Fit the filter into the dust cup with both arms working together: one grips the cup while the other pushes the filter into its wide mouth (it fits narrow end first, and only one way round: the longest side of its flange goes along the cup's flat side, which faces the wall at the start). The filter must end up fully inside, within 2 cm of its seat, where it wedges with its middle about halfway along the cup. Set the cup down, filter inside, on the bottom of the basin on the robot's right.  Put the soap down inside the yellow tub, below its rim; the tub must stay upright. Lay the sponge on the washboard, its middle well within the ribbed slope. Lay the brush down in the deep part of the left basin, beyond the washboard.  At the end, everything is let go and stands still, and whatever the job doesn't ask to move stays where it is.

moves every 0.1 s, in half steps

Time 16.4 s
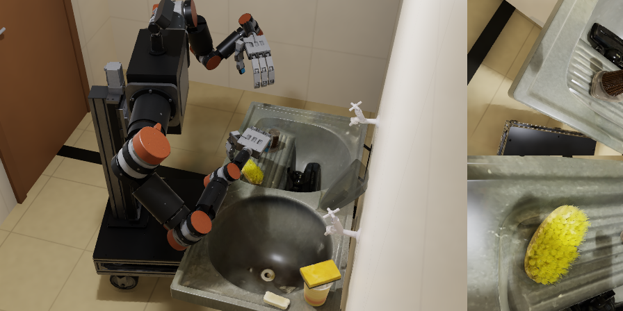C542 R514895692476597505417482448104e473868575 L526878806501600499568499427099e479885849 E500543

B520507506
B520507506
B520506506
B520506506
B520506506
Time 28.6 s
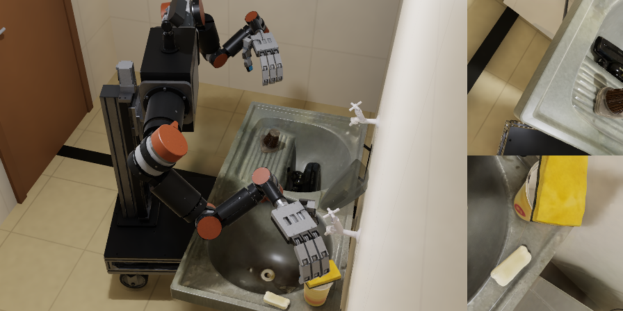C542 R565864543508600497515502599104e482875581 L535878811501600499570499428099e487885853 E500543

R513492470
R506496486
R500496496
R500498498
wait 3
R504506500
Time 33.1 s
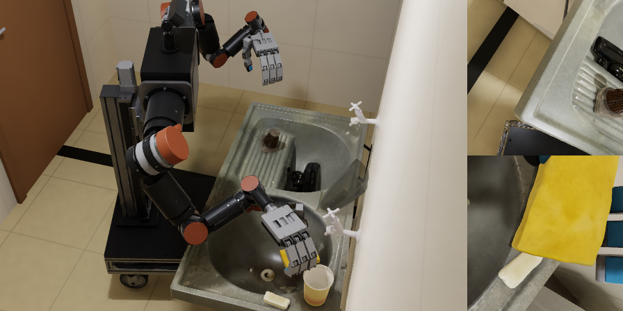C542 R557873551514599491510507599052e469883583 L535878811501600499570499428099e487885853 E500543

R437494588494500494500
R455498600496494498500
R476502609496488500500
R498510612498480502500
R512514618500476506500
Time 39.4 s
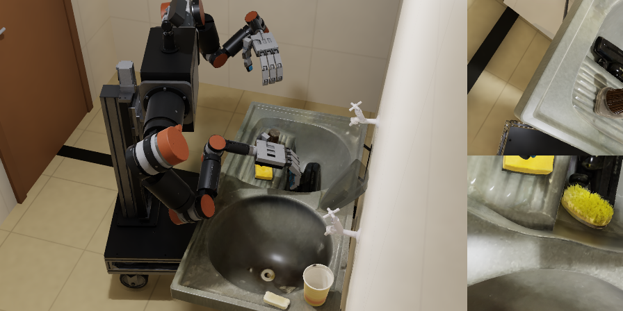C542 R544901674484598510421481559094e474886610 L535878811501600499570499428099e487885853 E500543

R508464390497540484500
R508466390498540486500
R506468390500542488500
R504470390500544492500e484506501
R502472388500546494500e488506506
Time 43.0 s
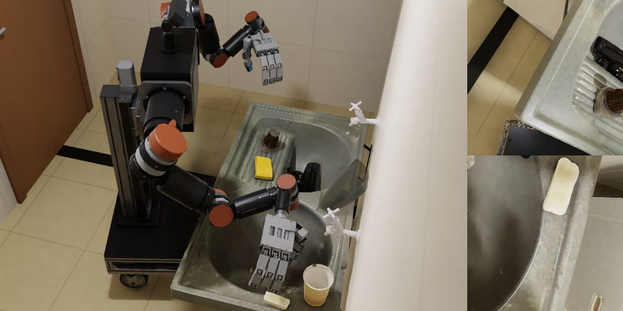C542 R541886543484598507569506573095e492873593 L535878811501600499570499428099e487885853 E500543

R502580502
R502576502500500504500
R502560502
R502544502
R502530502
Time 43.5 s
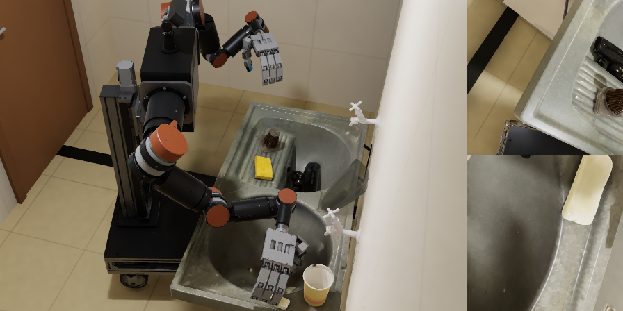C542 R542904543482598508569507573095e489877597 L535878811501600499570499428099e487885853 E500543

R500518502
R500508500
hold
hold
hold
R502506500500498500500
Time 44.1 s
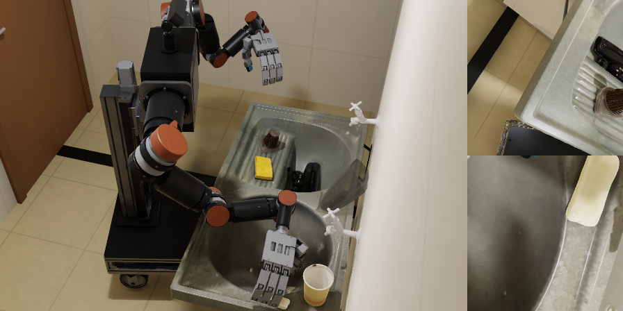C542 R542906543482598508568507573095e488877597 L535878811501600499570499428099e487885853 E500543

R502512502
R500520502498498502500
R502524502498496502500
R500520502
R498514502
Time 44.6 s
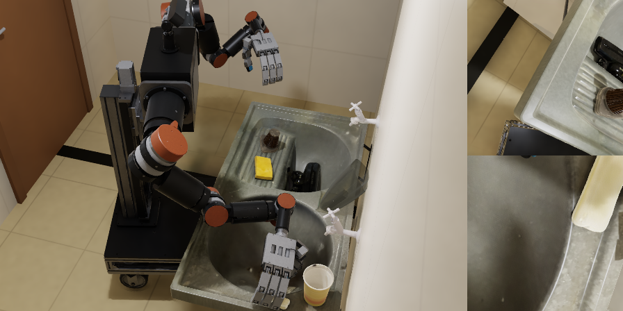C542 R542910544481598506567508574095e487878598 L535878811501600499570499428099e487885853 E500543

R504512508
R506514514
R509512522
R500500500500500500500 B500500500
R500500500
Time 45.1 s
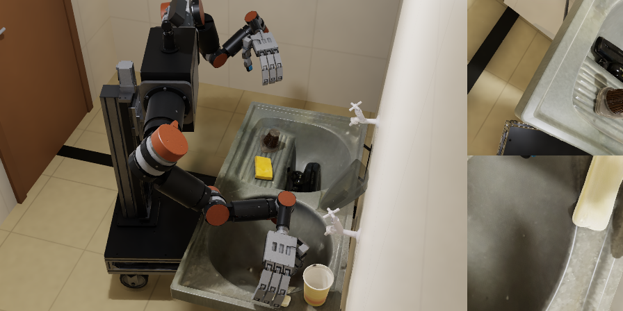C542 R543910546481598506567509574096e488878599 L535878811501600499570499428099e487885853 E500543

R506516508
R502506506
hold
hold
R498498496500502498500
R496498494500504496500
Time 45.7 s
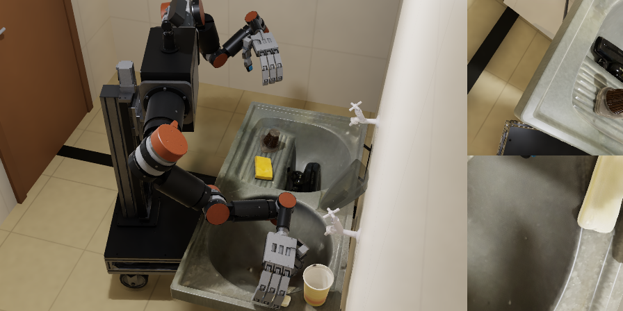C542 R543912546482598506567508573096e488878600 L535878811501600499570499428099e487885853 E500543

R490500486500506492487
R483500481498508490487
R481500479498510492493
R483500479498512492492
R485502482498510492488
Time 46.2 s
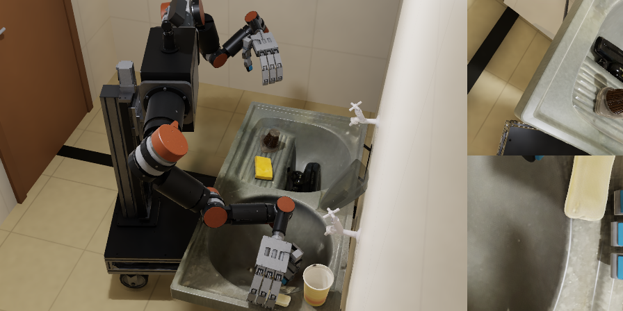C542 R539912541491599505574503567069e487879598 L535878811501600499570499428099e487885853 E500543

R485502484498510492492
R492506496498506494491
R500510508500502498491
R502514510500500500491
R504516510500500500493
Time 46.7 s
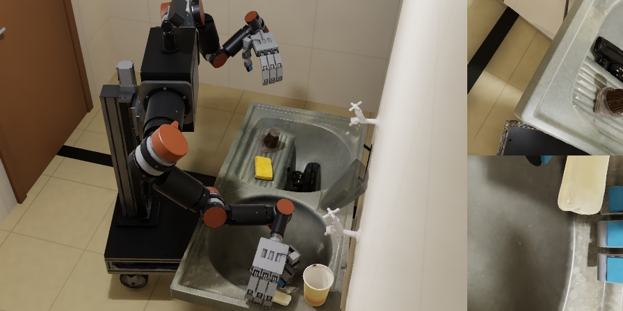C542 R538914541495600504577501564051e486879598 L535878811501600499570499428099e487885853 E500543

R502514508
R502510506
R502506502
R500506502
R500504502
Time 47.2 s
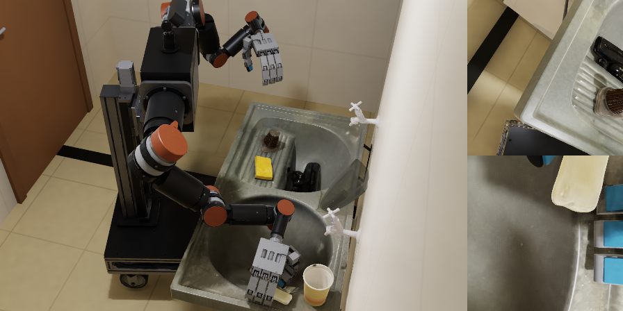C542 R538915541495600504577501564045e486879599 L535878811501600499570499428099e487885853 E500543

R500504502
R500504502
R500504502
R498504502
R498504502
R500504502
R500504502
R498504502
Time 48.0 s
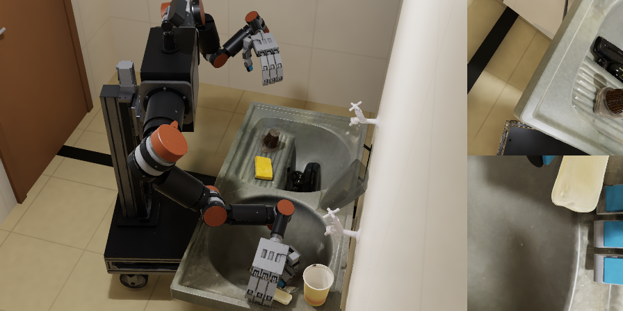C542 R538915541495600503577501564045e486879599 L535878811501600499569499428099e487885853 E500543

R498504502
R500504502
R498504496
R496504494
R496504494500500500492
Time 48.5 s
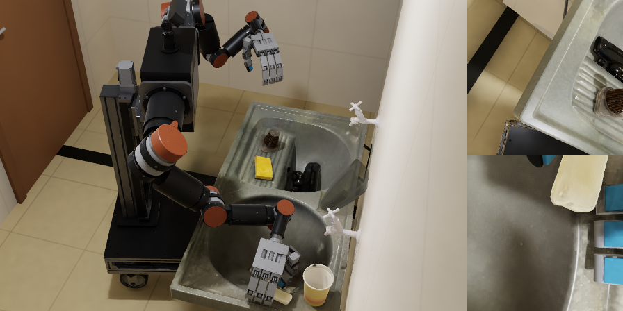C542 R538915541495600504577501564044e486879599 L535878811501600499569499428099e487885853 E500543

R494504492500500500492
R494500492500500502492
R494502492
R498500496500500500477
R500500500500500500479
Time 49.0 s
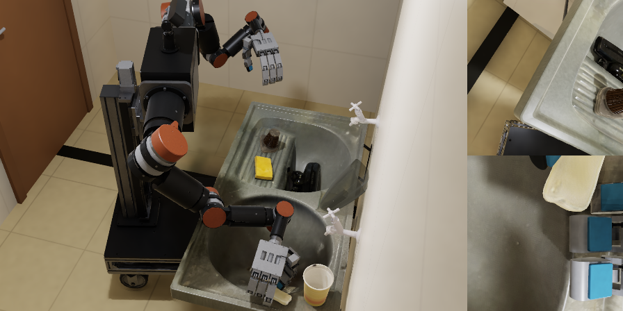C542 R537915540495600504577502564012e486879598 L535878811501600499570499428099e487885853 E500543

hold
hold
hold
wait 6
R500496500
R498492502
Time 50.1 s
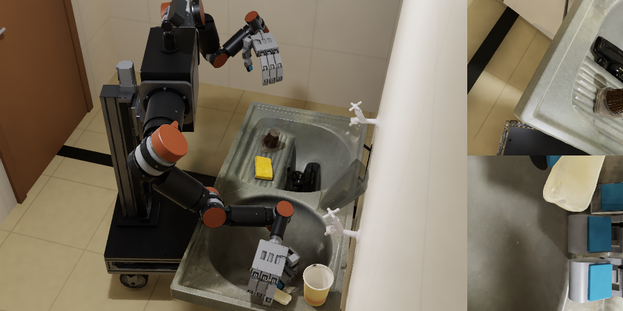C542 R537915540494600504577502564012e485880598 L535878811501600499570499428099e487885853 E500543

R494480504
R490468506
R486456504496490504500
R484446505490482510500
R486444500483470519500
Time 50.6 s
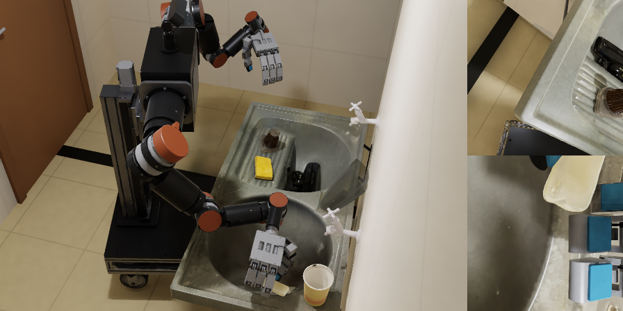C542 R534905541490599500572507569012e482881595 L535878811501600499570499428099e487885853 E500543

R490442498477458527500
R496438494473452531500
R504436490471446535500
R512432488471444537500
R520426485471444537500
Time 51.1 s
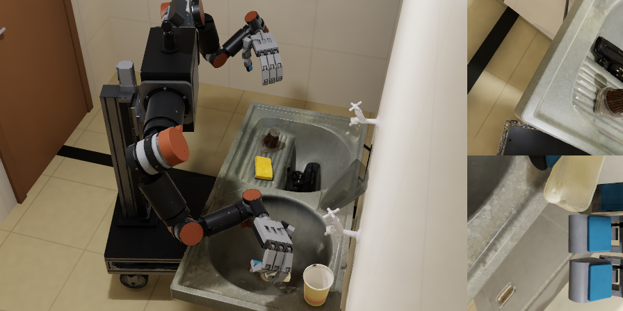C542 R536885539466586461518547587012e464882579 L535878811501600499570499428099e487885853 E500543

R535422481471444535500
R549424476471444535500
R559430478471442535500
R563440480471444533500
R564454484471444531500
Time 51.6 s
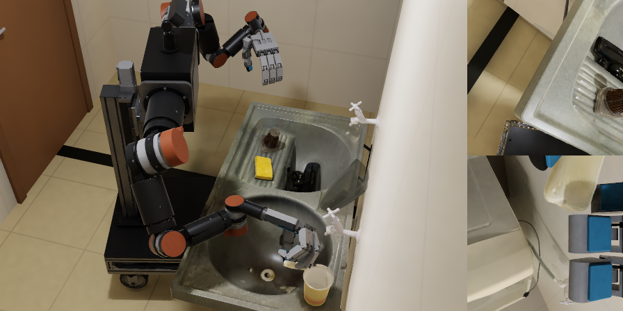C542 R552868535475558423454563562012e450869556 L535878811501600499570499428099e487885853 E500543

R560466484469444531500
R554478490469442533500
R546486491469442533500
R538490491467444531500
R532488495469452525500
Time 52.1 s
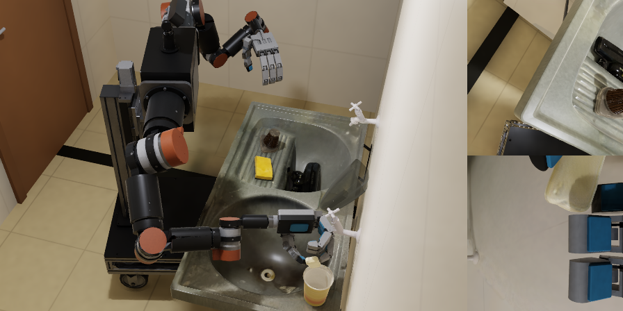C542 R565864535509532406417555511012e440850542 L535878811501600499570499428099e487885853 E500543

R516496489481472517500
R512506494487474516500
R518502499483464521500
R514498500488476512500
R508496500492486508500
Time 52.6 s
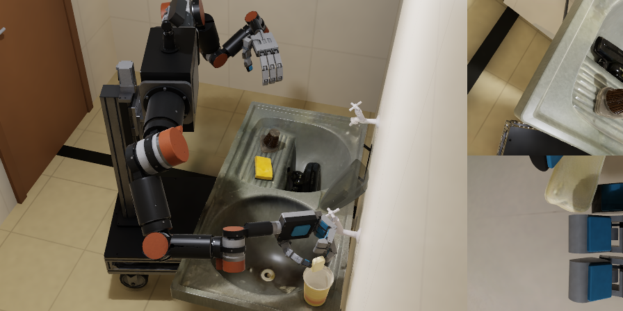C542 R570864534533519408411538476012e443859546 L535878811501600499570499428099e487885853 E500543

R504498500496492504500
hold
hold
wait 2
R500508500
R500516502502500502500
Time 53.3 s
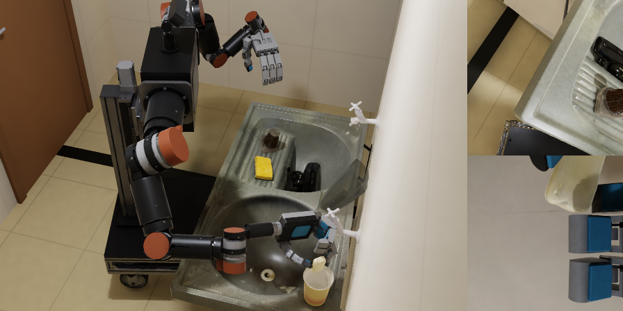C542 R570865533535518408411537473012e444859546 L535878811501600499570499428099e487885853 E500543

R500530502
R500542502
R498548502
R498550502
R500544502502500500507
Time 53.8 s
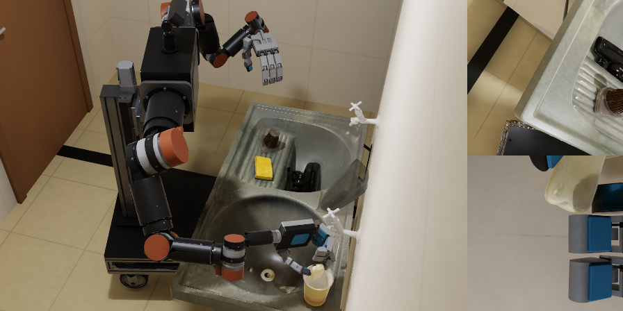C542 R570876534535518408411537473015e444865550 L535878811501600499570499428099e487885853 E500543

R500536502502500500507
R500524502502500500506
R500516500502500500506e507520518
R500508500500500500512e507518516
R500500500500500500515
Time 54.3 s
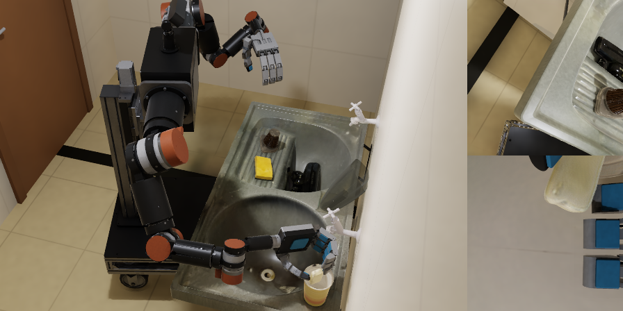C542 R570881534535519408411537474031e444870554 L535878811501600499570499428099e487885853 E500543

R500500500500500500515
R500500500500500500511
hold
hold
hold
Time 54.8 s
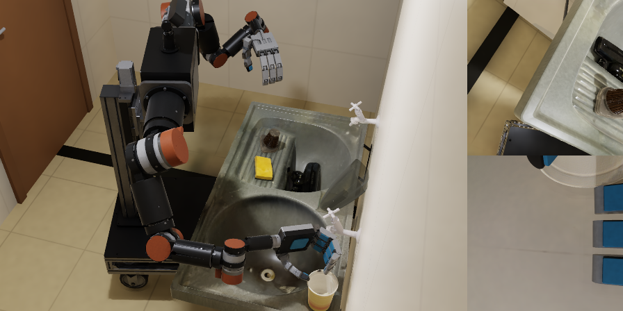C542 R570881534535520408411537474042e444870554 L535878811501600499570499428099e487885852 E500543

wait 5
R498492500 L504502490
R498484500 L507506478500502498500
R486472502502498500500 L517512455
R474458505 L524516435
R454452513506492498500 L529520413500498504500
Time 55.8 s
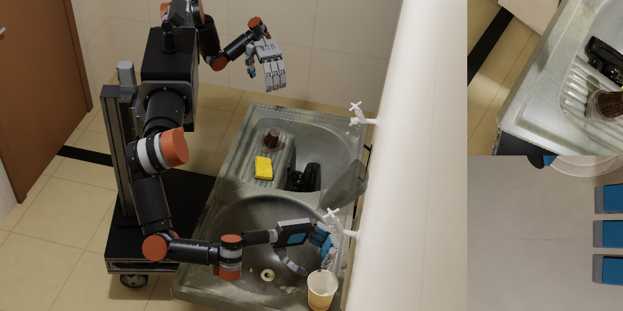C542 R566874536537522410412538472042e440866551 L539882799501600500570499428099e487886845 E500543

R441448524508484496500e448490494 L535522399500494506500
R433454542512478496500e444500504 L535522393502488510500
R430458560516474494500 L533522389502482514500
R438468578516472492500 L531520389505478518500
R449474592514468492500 L529522389507474522500
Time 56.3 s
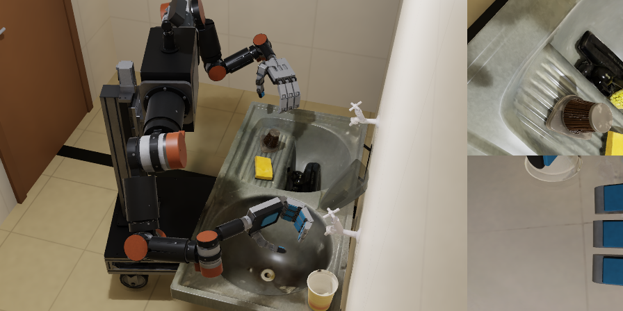C542 R549862552559529425423547457042e428867553 L549889770487599502580512442099e486886826 E500543

R461480601514468492500 L527526391505476520500
R471482609514468492500 L523528391505478518500
R478486613512468492500e517538531 L517526407504486512500
R482488613510470492500e525542537 L513526422502492508500e503490484
R488484612510470492500 L508516448500496506500e508498514
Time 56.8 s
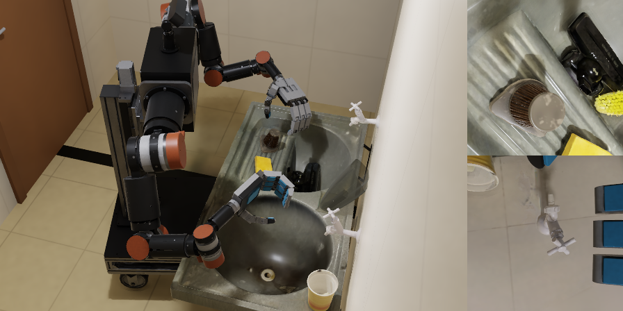C542 R541858582581530450443558442042e429875561 L555895745474596502586524455099e484883811 E500543

R488486616510470492500 L503512474
R488488618510472492500 L504504490
R488488622508470492500e540536545 L500500496e509502526
R488486620508472492500e546536547 Le511504534
R490484620508472490500
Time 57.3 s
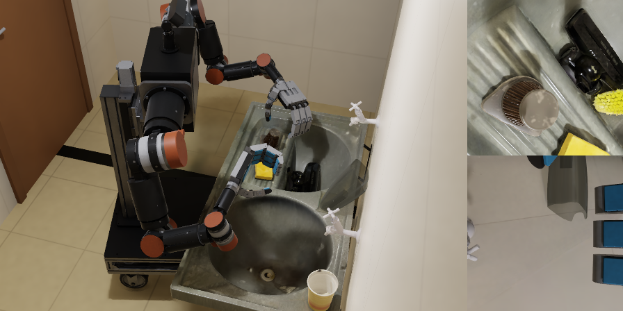C542 R538854616594526477465567434042e438884571 L555897743474596503586525455099e486883816 E500543

R486486621506472492500
R486484623508474492500
R484484621506474492500e548524554 Le509502528
R482482619506474494500 Le511502532
R480478619506476494500
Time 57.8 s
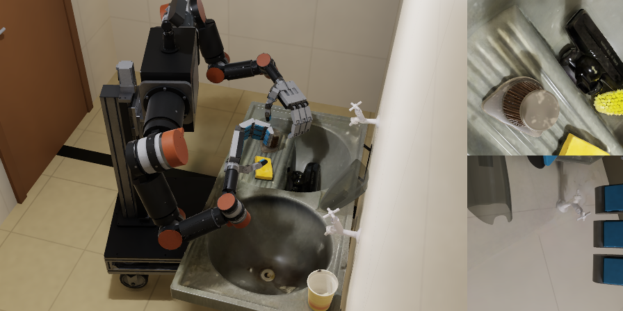C542 R534851645598521500485572432043e449889582 L555897743474596503586525455099e487883818 E500543

R478478619504476494500
R476476619504476494500
R474476615504478494500
R470474615504478494500 Le509500522
R468472615504478494500e544498569 Le509500522
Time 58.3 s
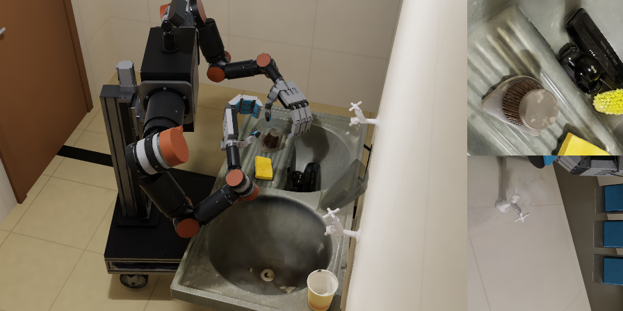C542 R527844681596514524506575434043e463890598 L555897743474596503586525455099e488883821 E500543

R464470613502478496500
R462468615502480496500
R458466611502482494500
R454464610502480496500
R459468593500484496500e545476533
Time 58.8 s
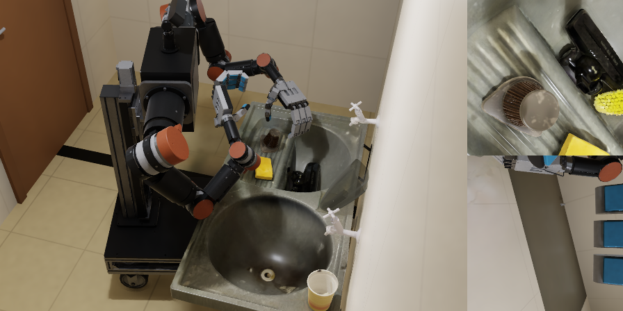C542 R516835711591510541520575437043e473887615 L555897743474596503586525455099e488883821 E500543

R463470579500488498500e545474519
R474484551500492498500 Le504498514
R483488531500494498500 Le506498514
R492494514
R498498504e510494490
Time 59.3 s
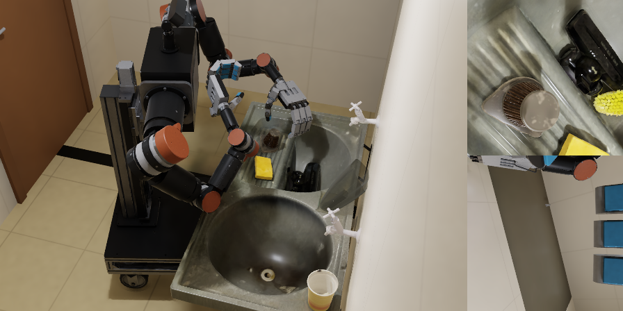C542 R511832721588509546525575438043e480883619 L555897743474596503586525455099e489883823 E500543

Re508496488
hold
hold
hold
hold
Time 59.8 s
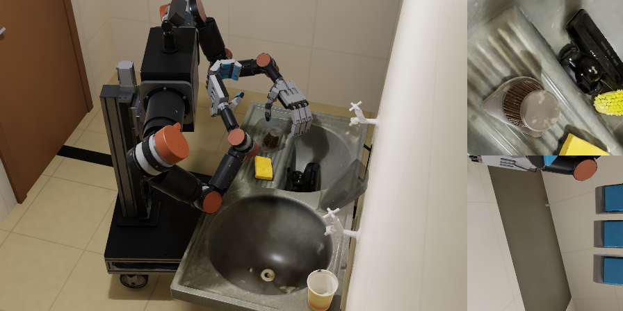C542 R511832721588509546525575438043e480883617 L555897743474596503586525455099e489883823 E500543

hold
L498508502500498500500
L498516502502494500500
L492536502502492500496
L486550504502490498500
L482562505504490500494
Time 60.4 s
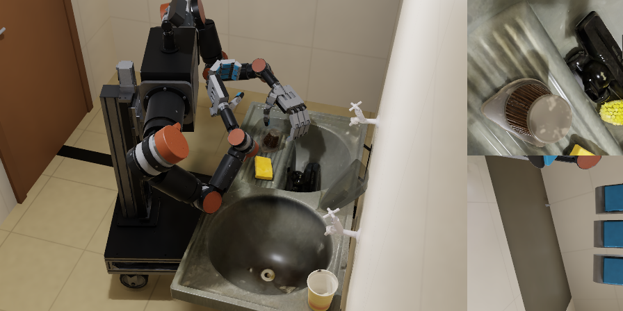C542 R511832721588509546525575438043e480883617 L554903744474597502589524461094e483886824 E500543

L482568505504492500493
L484554503500496502496
L484542501
L492524500
L496512500
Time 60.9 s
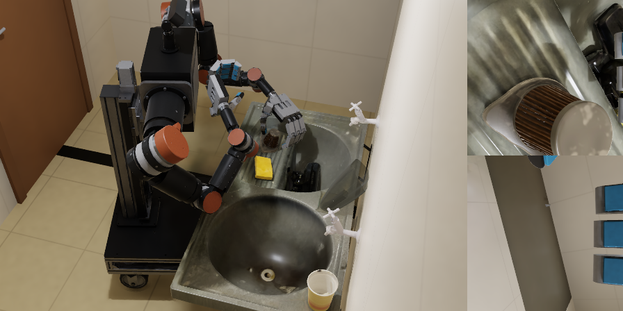C542 R511832721588509546525575438043e480883617 L551916744474596503590525465082e476889825 E500543

L498506500
hold
hold
hold
L500500500500500500460
L500500500500500500460
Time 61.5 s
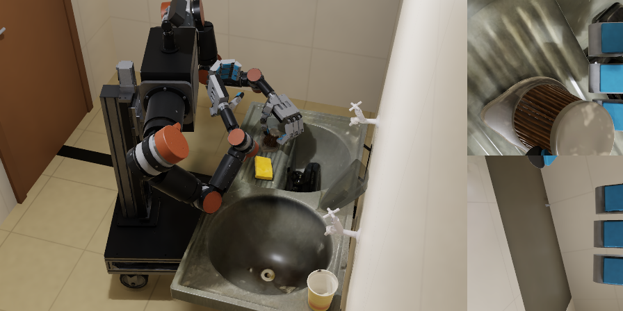C542 R511832721588509546525575438043e480883617 L550917744474596503590525465037e475889825 E500543

L500500500500500500496
L500500500500500500489
hold
hold
hold
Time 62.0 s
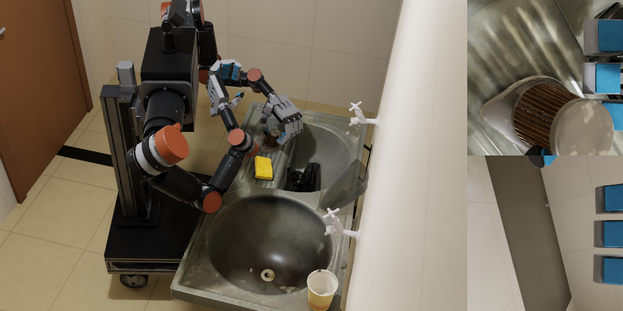C542 R511832721588509546525575438043e481882617 L550917744474596503590525465031e476889825 E500543

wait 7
R502496500498500498500 L502492500
R504494500496498494500 L502486500
R508488500492496488500 L504466494494500502500
R512482498489496484500e561458472 L506450488488502506500
R514480498489494482500e563450468 L503430476478504513500
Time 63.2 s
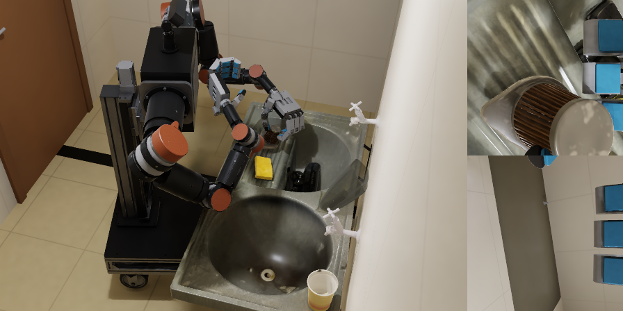C542 R513829721587504549534568435043e490877614 L551908742469595496588527462031e478888823 E500543

R514486498487494482500 L499414468469506517500
R510488500490496486500 L493404464459508523500
R506490500494498492500 L489400460451508528500
R502494500 L489394462449510530500
L489392466449512530500
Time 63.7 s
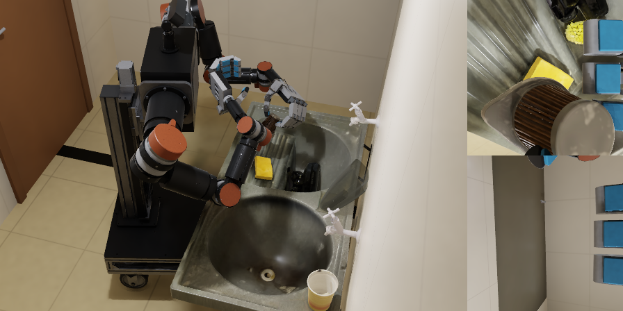C542 R514826721586500551541560431043e498869612 L548881732445575462577527442031e484884817 E500543

L491394476449512530500
Re506494488 L489392484447512534500e517484479
Re506494486 L494392494453512534500e516486487
L496392500455514533500
L500390502457512533500
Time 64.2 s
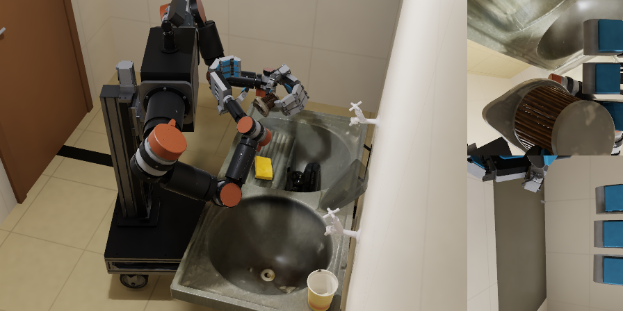C542 R514826721586500551541560431043e498869611 L546851730422529445561518423031e488880810 E500543

L502394502461512531500
L504412500471510525500e508490496
L504428498479506521500e508496510
L500454498486506514500
L500470498490504508500
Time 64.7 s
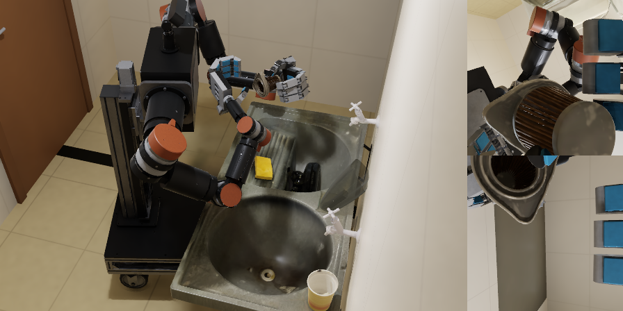C542 R514826721586500551541560431043e498869611 L546833730415501447552511416031e489877807 E500543

L500484498
Le502502512
Le504502514
hold
hold
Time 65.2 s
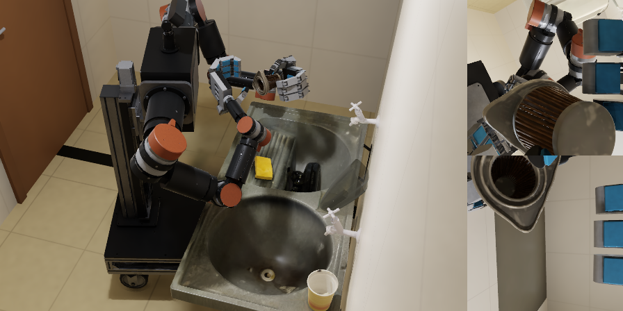C542 R514826721586500551541560431043e498869611 L546831729415498448552510415031e489877808 E500543

hold
hold
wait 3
R506500502
R512500506
R522498513498500500500
